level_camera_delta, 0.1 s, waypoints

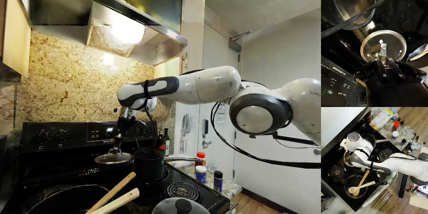R -208 215 619, -26 97 -5, 14 -1 -99, 18. Camera 373, 0 -1 100, 100 -5 0

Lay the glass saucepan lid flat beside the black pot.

R495550499502513500482
